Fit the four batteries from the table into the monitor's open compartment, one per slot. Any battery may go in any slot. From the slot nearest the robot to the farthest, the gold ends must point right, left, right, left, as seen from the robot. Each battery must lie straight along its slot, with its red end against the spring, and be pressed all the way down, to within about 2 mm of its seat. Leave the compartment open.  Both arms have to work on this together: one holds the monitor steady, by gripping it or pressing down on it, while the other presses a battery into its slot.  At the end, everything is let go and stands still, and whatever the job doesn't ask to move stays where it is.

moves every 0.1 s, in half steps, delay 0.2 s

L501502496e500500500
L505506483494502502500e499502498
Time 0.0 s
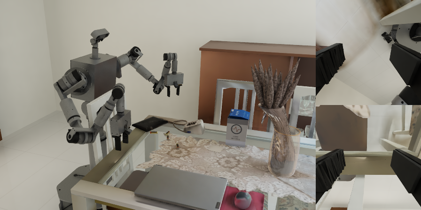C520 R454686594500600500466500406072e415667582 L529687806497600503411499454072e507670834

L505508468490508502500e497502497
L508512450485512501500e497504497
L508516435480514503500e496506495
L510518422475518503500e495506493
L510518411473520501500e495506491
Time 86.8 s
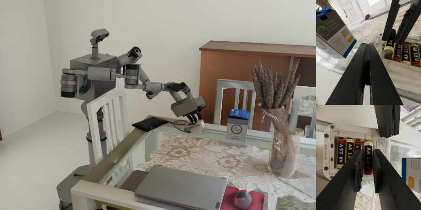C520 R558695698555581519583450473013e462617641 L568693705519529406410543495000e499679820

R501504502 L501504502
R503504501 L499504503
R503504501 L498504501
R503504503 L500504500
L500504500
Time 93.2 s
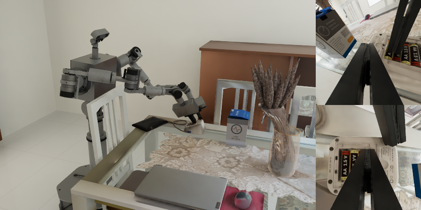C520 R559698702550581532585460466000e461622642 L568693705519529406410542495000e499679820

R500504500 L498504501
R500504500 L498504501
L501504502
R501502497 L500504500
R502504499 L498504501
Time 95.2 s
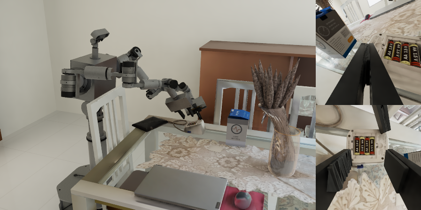C520 R547684693550581532585460466050e461609619 L568693705519529406410543495000e499679820

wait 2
L498504501
L498504501
hold
L500492500
L498480501
L476468511502500499540
L457458518500500500540
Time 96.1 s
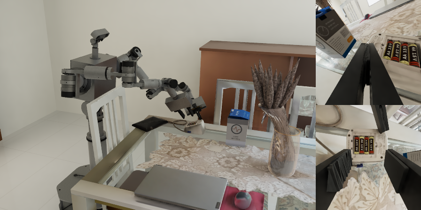C520 R547684693550581532585460466050e461608619 L567693705519530407409542496000e498679821

L448460521500500500529
L448460521500500500510
L459468517
L469476513
L484490508
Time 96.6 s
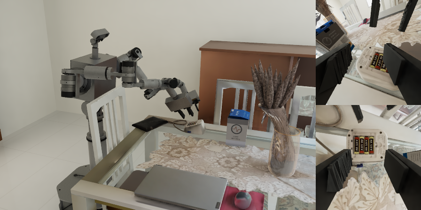C520 R547684693550581532585460466050e461608619 L555681709518530407409542496049e494681828

hold
hold
hold
hold
hold
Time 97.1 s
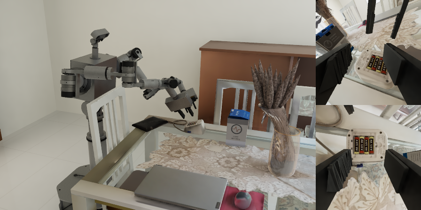C520 R547684693550581532585460466050e461608619 L553680710518530406409542496049e493682829

hold
hold
hold
hold
hold
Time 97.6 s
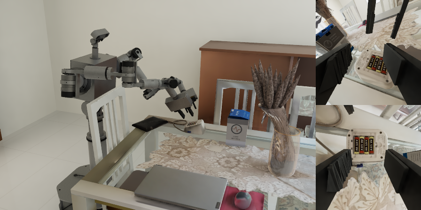C520 R547684693550581532585460466050e461608619 L553680710518530406409542496049e493682829

hold
hold
hold
hold
hold
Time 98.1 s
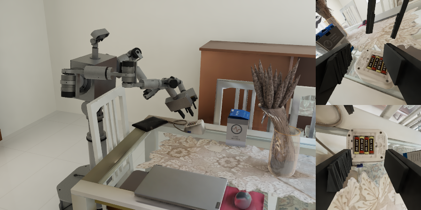C520 R547684693550581532585460466050e461608619 L553680710518530406409542496049e493682829

done
